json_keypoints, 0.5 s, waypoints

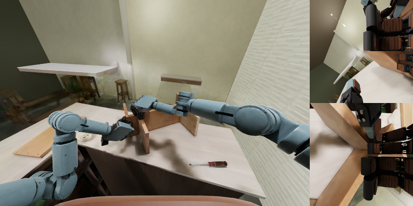R 539 102 175, 0 2 -100, -85 -53 -1, 0, tips -73 -89 89, -67 -95 101, -41 -92 86, -14 -82 62, 5 -92 53. L 496 230 158, 85 51 16, 52 -72 -47, 120, tips -79 57 118, -106 189 104, -83 204 99, -12 82 60, 8 92 53. Base. Camera 50 1 561, 86 0 -50, 0 -100 0
{"right": {"points": [538.3, 99.6, 295.2, 547.3, 106.9, 175.3, 530.3, 96.3, 175.1], "thumb": [-72.6, -89.3, 88.8], "index": [-67.5, -95.4, 100.7], "middle": [-40.8, -91.8, 86.4], "ring": [-14.1, -81.7, 62.2], "little": [5.5, -92.0, 53.4]}, "left": {"points": [393.8, 169.0, 138.8, 531.6, 179.5, 125.0, 459.6, 279.9, 190.2], "thumb": [-79.0, 56.7, 117.9], "index": [-106.3, 189.4, 104.0], "middle": [-82.7, 204.0, 98.6], "ring": [-12.1, 82.0, 59.7], "little": [8.3, 91.7, 53.2]}, "base": [0.0, 0.0, 0.000]}

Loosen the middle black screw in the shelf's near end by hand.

{"right": {"thumb": [-72.2, -88.8, 89.5], "index": [-67.8, -96.2, 101.3], "middle": [-40.8, -91.6, 86.2], "ring": [-14.1, -81.4, 61.6], "little": [5.5, -91.8, 52.7]}, "left": {"points": [394.0, 167.7, 137.2, 530.6, 178.9, 123.1, 462.1, 276.7, 186.7], "thumb": [-78.7, 57.8, 117.4], "index": [-105.0, 186.8, 105.4], "middle": [-81.5, 201.5, 100.2], "ring": [-12.1, 82.1, 60.0], "little": [8.3, 91.5, 52.8]}}
